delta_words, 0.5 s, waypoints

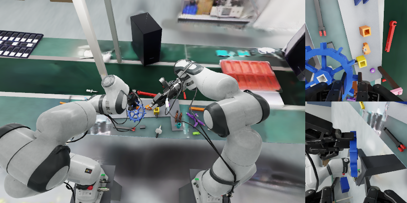R 18 900 521, -78 39 -49, 33 92 21, 50. L -75 915 552, 31 92 22, 16 -28 95, 23. Camera 1185, 2 85 53, 100 -2 0

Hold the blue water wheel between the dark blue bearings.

R right 0 L right 9 up 5 away 3 tipright 1 close 23
